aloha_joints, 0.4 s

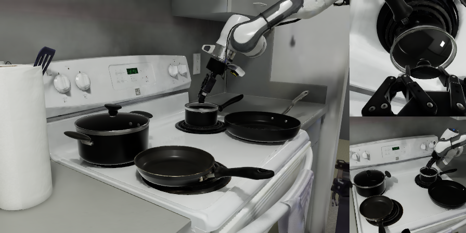R joints -28 21 32 -110 4 151 -35, 713 47 116, 37 21 -90, -50 87 0, 59. Camera 211 1130 335, 48 -84 -24, -87 -50 0
[-0.494, 0.368, 0.557, -1.919, 0.075, 2.635, -0.606, 0.67]

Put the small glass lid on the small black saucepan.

[-0.492, 0.373, 0.557, -1.919, 0.072, 2.639, -0.605, 0.21]
